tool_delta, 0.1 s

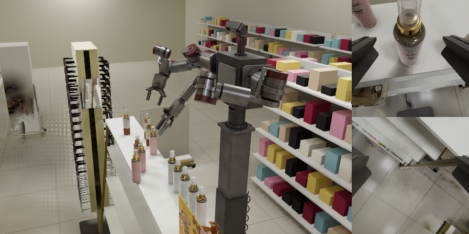R -155 714 2224, -30 95 -12, -83 -20 52, 82. L -94 713 1727, -60 79 -13, -21 0 98, 65. Camera 848, 0 34 94, 100 0 0

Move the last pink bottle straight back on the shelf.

R500500500 L500500514500500499501
